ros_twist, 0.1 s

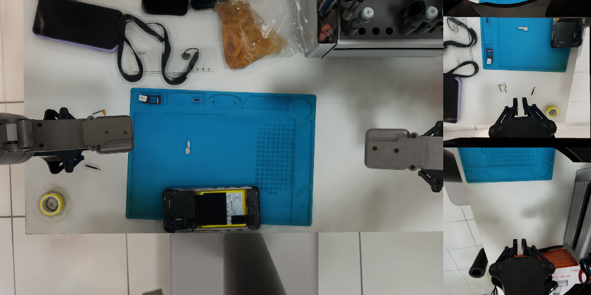R 290 -215 108, 1 5 -100, 100 -5 0, 10. L 314 278 70, -1 -15 -99, -100 -7 2, 11. Camera 306 60 618, -1 1 -100, -1 -100 -1

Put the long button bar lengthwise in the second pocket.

right_twist: {linear: {x: -0.004, y: 0.001, z: -0.001}, angular: {x: 0.00, y: 0.00, z: 0.00}}
right_gripper: {position: 0.010}
left_twist: {linear: {x: -0.059, y: 0.024, z: -0.034}, angular: {x: 0.24, y: -0.05, z: -0.47}}
left_gripper: {position: 0.010}
